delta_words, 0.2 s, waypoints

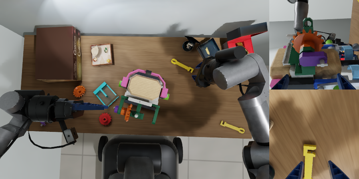R 233 801 126, -13 98 15, -38 9 -92, 32. L -129 611 -20, 100 0 -2, 0 100 2, 59. Camera 858, -4 100 6, 100 4 0

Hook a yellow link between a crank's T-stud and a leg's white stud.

R left 5 away 7 cw 1 tipleft 1 close 1 L right 0 tipaway 0 open 1
